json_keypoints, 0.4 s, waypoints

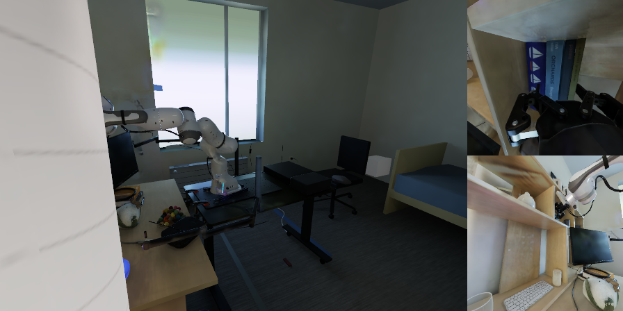R 908 44 570, 88 -6 -47, 47 -2 88, 88. Camera 573 1319 784, -44 -85 -29, -89 46 0
{"arm": {"points": [802.2, 51.2, 625.8, 882.5, 45.2, 521.6, 933.4, 43.4, 617.4]}}

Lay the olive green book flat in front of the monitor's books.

{"arm": {"points": [773.1, 51.8, 607.0, 849.0, 47.0, 499.5, 903.8, 44.2, 592.8]}}
